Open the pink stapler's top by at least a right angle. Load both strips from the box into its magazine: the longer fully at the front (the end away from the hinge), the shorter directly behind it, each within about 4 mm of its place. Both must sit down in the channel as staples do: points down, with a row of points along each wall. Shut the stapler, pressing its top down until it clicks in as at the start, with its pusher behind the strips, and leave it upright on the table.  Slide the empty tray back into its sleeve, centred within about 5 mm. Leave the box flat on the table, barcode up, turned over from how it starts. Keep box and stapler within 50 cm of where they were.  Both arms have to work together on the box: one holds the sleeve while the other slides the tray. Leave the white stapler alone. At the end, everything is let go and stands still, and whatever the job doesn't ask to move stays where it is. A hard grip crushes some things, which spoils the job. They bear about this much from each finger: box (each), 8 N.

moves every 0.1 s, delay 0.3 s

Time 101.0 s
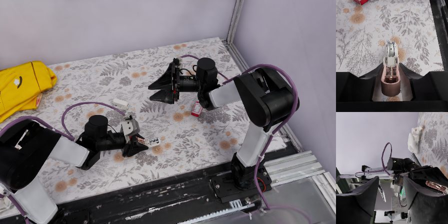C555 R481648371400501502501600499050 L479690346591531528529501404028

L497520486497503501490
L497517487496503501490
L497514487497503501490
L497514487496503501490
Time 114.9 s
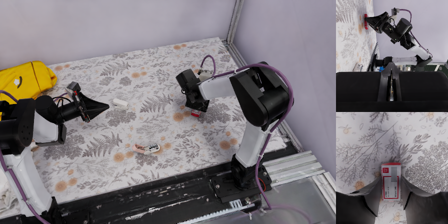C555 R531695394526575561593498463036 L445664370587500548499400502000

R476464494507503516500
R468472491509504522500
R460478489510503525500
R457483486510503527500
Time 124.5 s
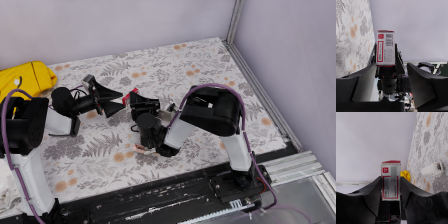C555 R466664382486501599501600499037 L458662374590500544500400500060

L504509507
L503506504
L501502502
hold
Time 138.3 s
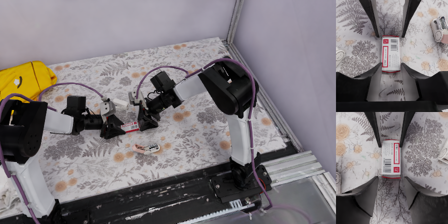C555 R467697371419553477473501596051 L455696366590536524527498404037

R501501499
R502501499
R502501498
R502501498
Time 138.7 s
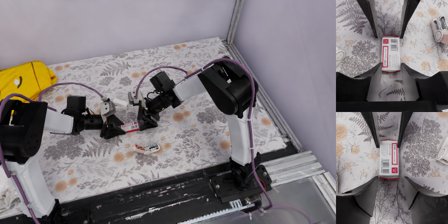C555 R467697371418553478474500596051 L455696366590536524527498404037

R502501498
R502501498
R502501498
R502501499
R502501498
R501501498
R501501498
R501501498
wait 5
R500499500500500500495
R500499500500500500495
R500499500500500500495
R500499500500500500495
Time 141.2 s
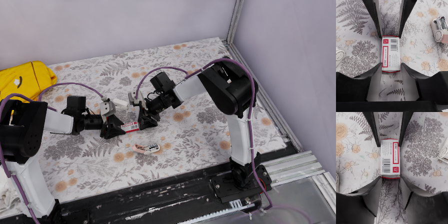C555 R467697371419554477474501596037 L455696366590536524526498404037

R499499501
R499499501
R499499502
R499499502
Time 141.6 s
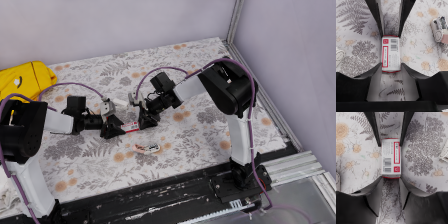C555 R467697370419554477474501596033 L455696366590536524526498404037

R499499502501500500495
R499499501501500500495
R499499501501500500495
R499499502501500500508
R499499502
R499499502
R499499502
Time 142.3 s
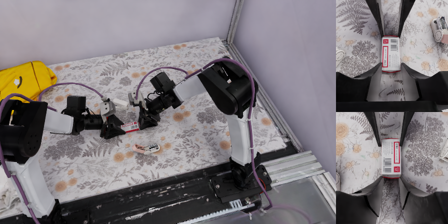C555 R467697370419554477474501596032 L455696366590536524526498404037

R499499502
R499499502
R499499502
R499499502
R499499502
R499499502
R499499501
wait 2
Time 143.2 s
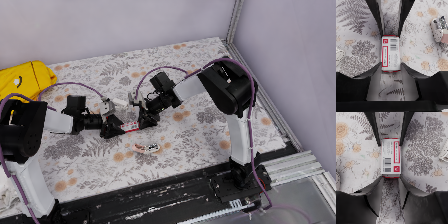C555 R467697370419554477473501596032 L455696366590536524526498404037

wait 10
R503499502
R507499503
R514499505
R519499505
R525499506
R528500506
R527500504 L500501498
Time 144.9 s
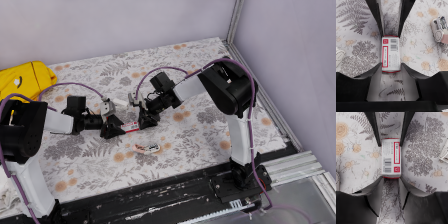C555 R468697371419554477473500596032 L455696366590536524526499404037

R521501501 L500501497
R519501499 L501501497
R518501499 L500501497
R520501499 L500501497
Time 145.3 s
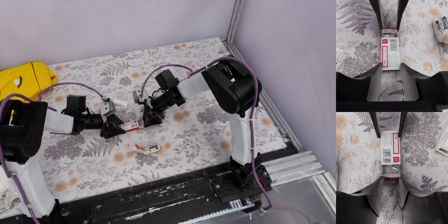C555 R472697373419554478473499596032 L455696367590536525527500404037

R521501499 L500501498
R521501499 L500501498
R518501498
R514500498
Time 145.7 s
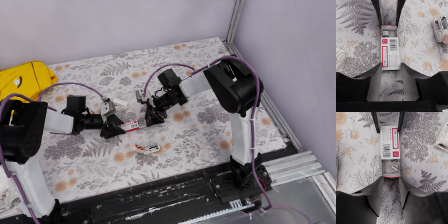C555 R475697374419555477473499596032 L455696367590536525526499404037

R512500497
R511500497
R511500497
R511500497
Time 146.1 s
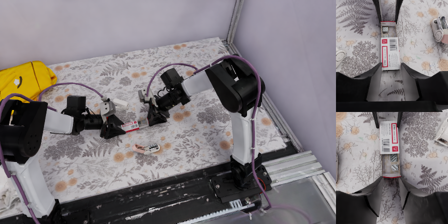C555 R476697374419555477472499596032 L455696366590536524526499404037

R511500497
R508501498
R503501497
R499501496
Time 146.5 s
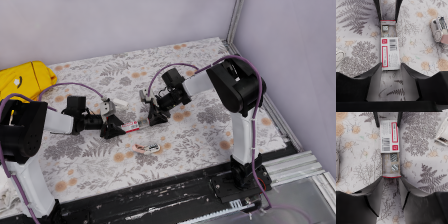C555 R478697374419554478473499596032 L455696366590536524526498403037

R498501495
R498501495
R498501496
R498500496
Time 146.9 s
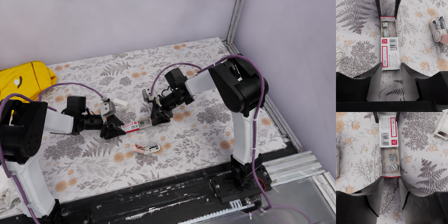C555 R480697375419554478474500596032 L455696366590536523526498403037

R498500496
R498500496
R499500497
R499500497
R500500498
R500500498
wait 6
R500501499499500500517 L500500501501499501515
R500501499499500500517 L500500501501499501515
R500501500499500500513 L500499501501499500512
R501502501 L500497503
R501503501 L500497503
R501503502 L501498501
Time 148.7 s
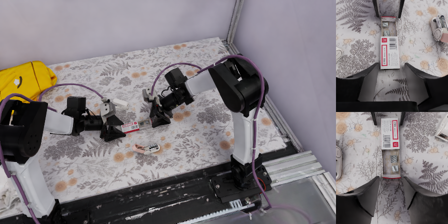C555 R479696374418553476473500596048 L455697366590537524527498404051

R501503502
R501501502 L500499500500500500505
R501500502 L500499500500500500505
R500489501 L495494498
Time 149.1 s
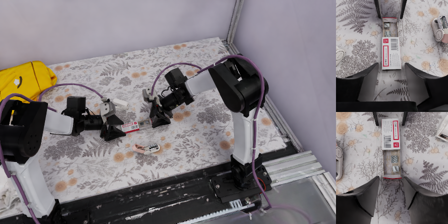C555 R479696374418553476473501596048 L455696366590536525527499404051

R500478502 L490488496
R494474501503500494495 L485476494
R488471504507499489495 L480464493
R483476505510498485495 L481453493
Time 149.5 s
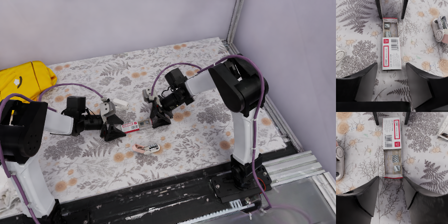C555 R480697372419553475473504596048 L455697366590536525527498404056

R485485502510498482495 L485447494502503499500
R491494501509500479495 L488445493501504498500
R492498502509500476495 L490450489500500494500
R490499503510500473495 L491456485499495489500
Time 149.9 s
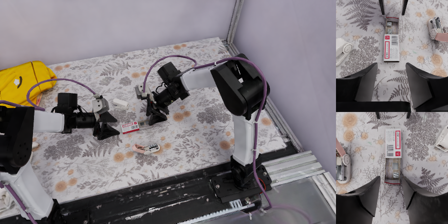C555 R475689371425561474468501595043 L448687365588538527530499405056

R490506503509500473495 L494463484499490484495
R496512501508501474495 L496469486499487481495
R505520503506502480495 L497468493501484479495
R509523506505503486495 L497464499504483479495
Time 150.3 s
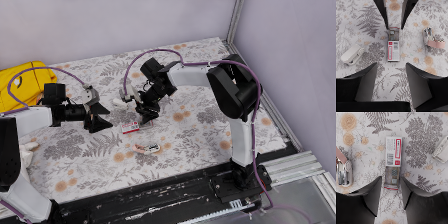C555 R468686370439576477464499593036 L445675362588534532535499406055

R508517509504503491495 L496459501507482479495
R504511509504503495495 L494456504509480480495
R503507508504503496495 L493462507509484486495
R502505508503502497495 L492463507508485487495
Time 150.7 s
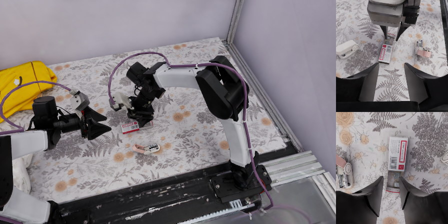C555 R469691369451584479464502593031 L445672357587519546548487414047

R502505508503502497495 L492466507508485488495
R502505508503502498495 L491472504506485488495
R501504506503501498495 L492478504505488491495
R500502505502501499495 L493478505506489492495
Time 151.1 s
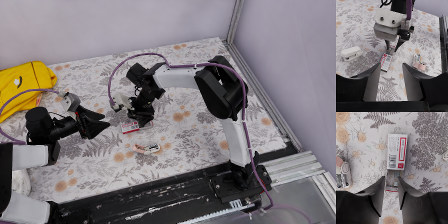C555 R469692369452585480465502594024 L444665357581506558558483420041

R498501504502500500495 L493479504506489493495
R498500503501500500495 L493481502505488492495
R497498502501500501495 L494480502505487492500
R497497502501500501495 L494481503505489493500
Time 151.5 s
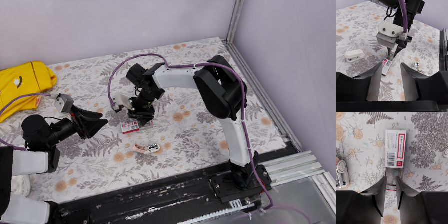C555 R470693370454587482466502594018 L443661356576499565563478426035

R497496502 L496484503504492495500
R497496501 L496488505504494497500
R497497501 L496491504503496499500
R498497501 L497493503503497499500
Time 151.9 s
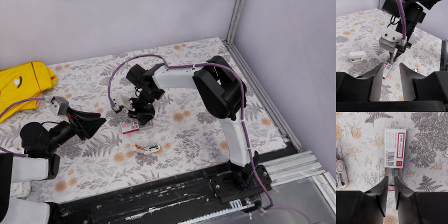C555 R470694370454587482466502594013 L442659356570494571568475431032

R498497501 L498493503503497500500
L498494503503498500500
L499496502
L499498501
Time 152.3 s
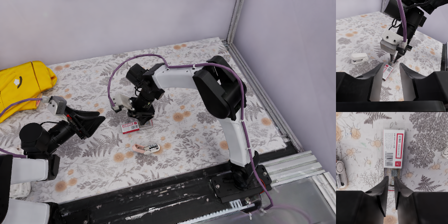C555 R470693371454587482466501594013 L442657356568492573569475433032

hold
hold
hold
hold
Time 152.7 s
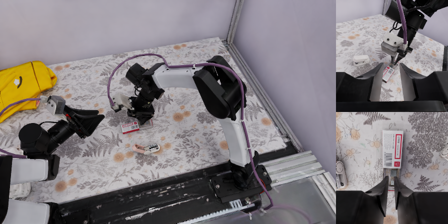C555 R469693371453587483466501594013 L441656357567491574570476433032

hold
R501503500
R501507500
R501507500
R501509499
R503513498
R504514497
R505517496498501499500
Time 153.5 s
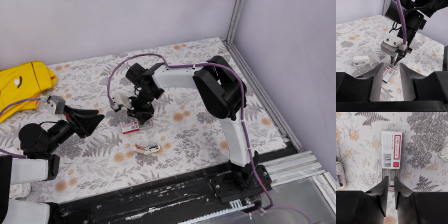C555 R469693371453586483466500594013 L441656357567490573570476433032

R507520495498501498500
R507520494498501498500
R506517495498501498500
R506515495498500498500
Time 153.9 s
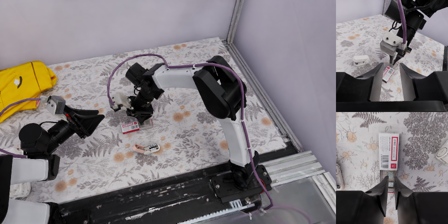C555 R468694372451586484467498594013 L441656357567491574570476433032

R506513496498500497500
R507514495497500497500
R507514495497500497500
R507512495498500497500
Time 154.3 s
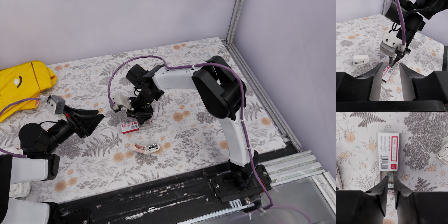C555 R468695372451586485467498594013 L441656357567491574570476433032

R505508495
R505508495498500498500
R506508496498500498500
R506508496498500498500
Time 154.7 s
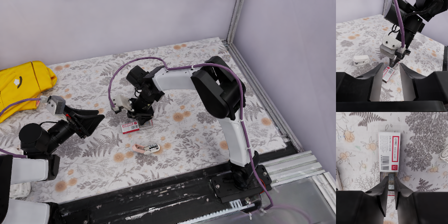C555 R468696372451586485467498594013 L441656357567491574570476433032

R503503498498500498500
R500497499498500498500
R500495499
R500492499
R500493500
R500493500
R500494500
R501495499
R502496498
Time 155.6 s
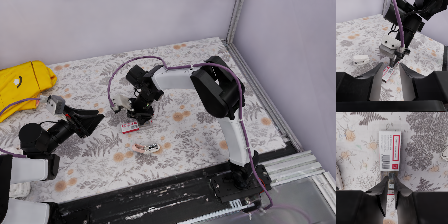C555 R469696371453586483467500594013 L441656357567491574570476433032

R504497497
R504497498
R503496498
R499493500
R499492500
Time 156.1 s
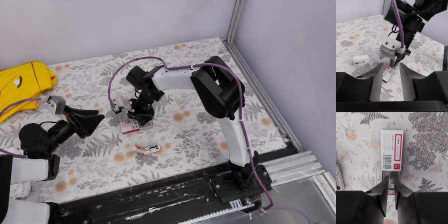C555 R470697370454587482467502594013 L441656357567491574570476433032

R499492500
R499492501
R499492500
R499493500
R499493500
R499493500
R499496500
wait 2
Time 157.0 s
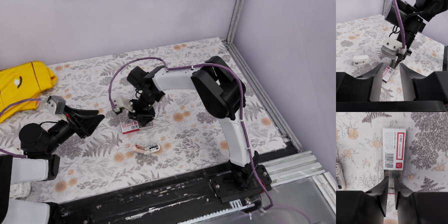C555 R470696371453587483467501594013 L441656357567491574570476433032

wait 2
R501503500
R501504499
R502505499
R502506499
R500506501
R498505502
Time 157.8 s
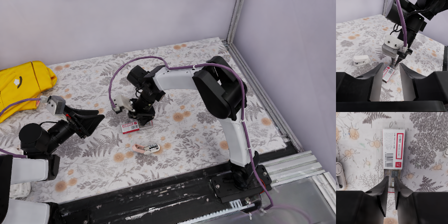C555 R470695370453587483467501594012 L441656357567491574570476433032

R497505503
R497507502
R498507502
R499507501
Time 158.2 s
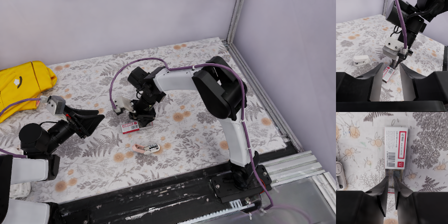C555 R470696370453587483467501594012 L441656357567491574570476433032

R499507501
R500507500
R500507500
R500507500
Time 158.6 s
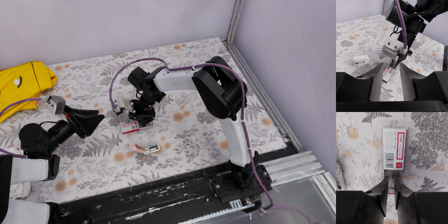C555 R470696370452586484467500594012 L441656357567491574570476433032

R500506500
R500506500
R500506500
R501505500
R500502500
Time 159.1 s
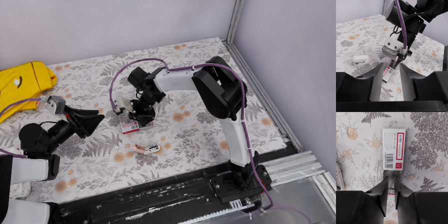C555 R470697371452586484467499594012 L441656357567491574570476433032

R500499500
hold
hold
R500499500500500500488
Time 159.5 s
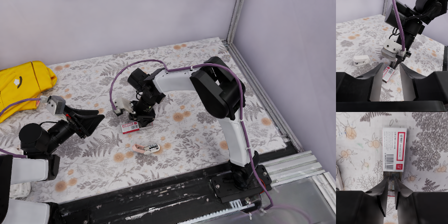C555 R470698370453587483467501594012 L441656357567491574570476433032

R500499500500500500488
R500499500500500500494
hold
hold
hold
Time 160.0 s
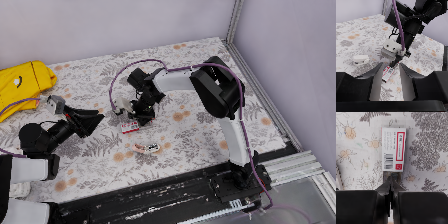C555 R470698370453587483467500594000 L441656357567491574570476433032

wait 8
R500492500
R500485500
R500475500
R498464502
R497455503499502502500
R498448504496504503500
R499453503489508505500
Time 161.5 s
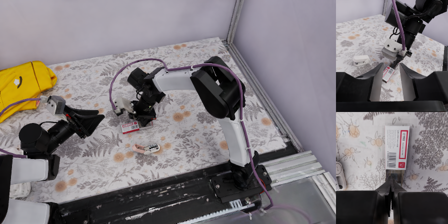C555 R471696370455587481467503594000 L441656357567491574570476433032

R501463501483511505500
R504473499478514504500
R503478496475515503500
R501483495473515503500
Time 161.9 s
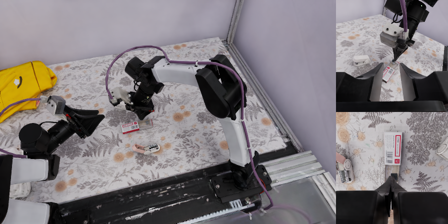C555 R470685372452585478471508595000 L441656357567491574570476433032

R500487494471515503500
R500487494471515503500
R499485495471515503500
R499482495471515504500
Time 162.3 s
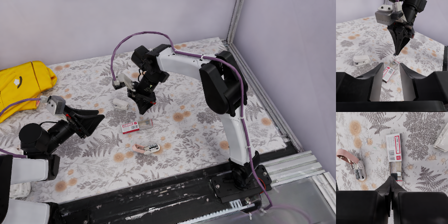C555 R471680372445577468484528595000 L441656357567491574570476433032

R498481496471515504500
R498482496471515504500
R498481497471515504500
R498481497471515505500 L508499503
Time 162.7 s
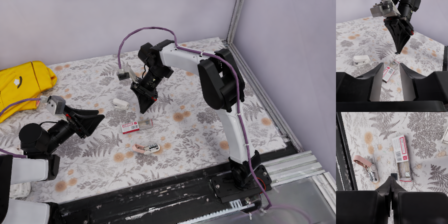C555 R471677372438567458495550587000 L441656357567491574570476433032

R497480499471515505500 L516499506
R497480499471515505500 L525500510
R498482499471515504500 L528502514
R499484498470514504500 L526504517498496500500
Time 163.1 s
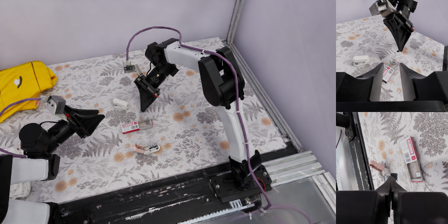C555 R472672372430554453505569572000 L443656357568490572569477431032

R499485499470514504500 L525503518498495500500
R498484501471515505500 L523502518499494500500
R498482502472515506500 L524503518499494500500
R498478503474515507500 L524503518499494500500
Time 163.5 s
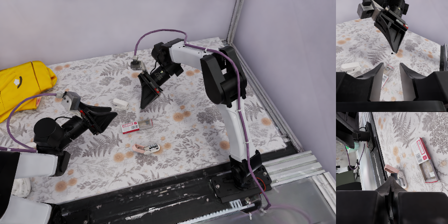C555 R472668371422540451513586550000 L454655360571490570567477429032

R497470506478514508500 L523502517499494500500
R496467508486511509500 L514501514499495500500
R495467509489509509500 L511501512499495500500
R496472508490508509500 L510502511499496500500
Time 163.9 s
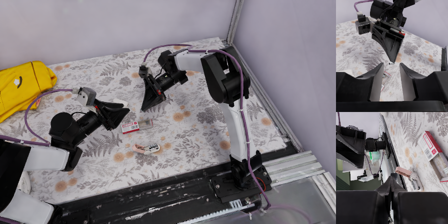C555 R473669370415527454520596520000 L464656364570491571567477430032

R498476506489507507500 L512503510499496500500
R499477507491506507500 L512503508
R499473509491508507500 L506502506
R500471508489509508500 L501501504
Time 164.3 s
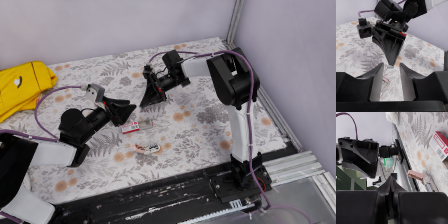C555 R472666370410518460518598504000 L469655367569491572569477431032

R501471506490509507500 L498501503
R500468508490509508500 L499502502
R500467508489510508500 L499502502
R501471507491510507500 L499501501
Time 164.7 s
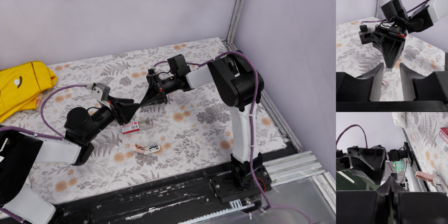C555 R472664371407511465517598487000 L470656368568491573570477432032

R500479507494509505500
R500487508498507504500
R499492508500506503500
R499497508501506502500
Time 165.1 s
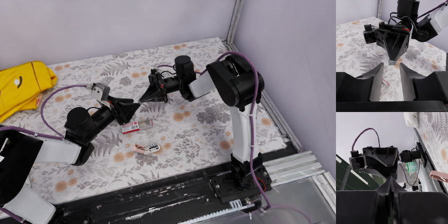C555 R472657371405503469511596475000 L470656368567491574571477433032

R499500507500506501500
R500501506500505501500
R500502504501503501500
R499501503
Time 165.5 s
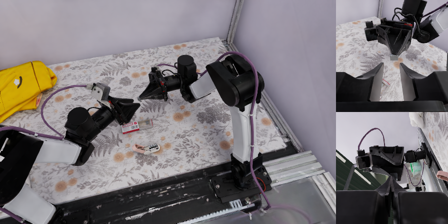C555 R472655372404501471509596474000 L470656369567491574571477434032

hold
hold
hold
hold
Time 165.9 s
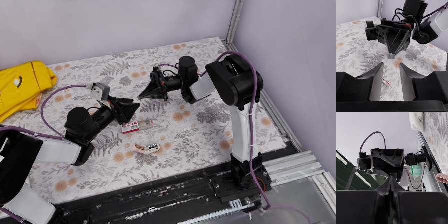C555 R472656373403501474508596474000 L470656369567491574571477434032

L502499502
L504498505
L504498505
L504497507
L504500508500501501500
L505501509499500501495
